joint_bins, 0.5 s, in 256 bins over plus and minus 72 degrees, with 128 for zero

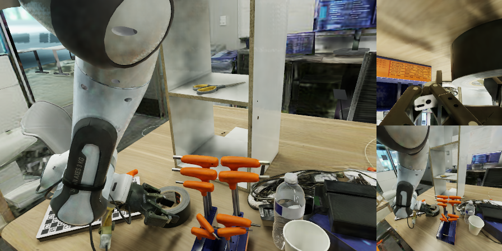R joints -29 57 41 -132 -132 104 155, 521 36 45, 60 -49 -63, 65 76 2, 60. Camera 127 -336 553, 73 54 -41, 56 -83 -9

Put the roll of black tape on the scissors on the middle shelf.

126 129 129 128 128 128 126 162
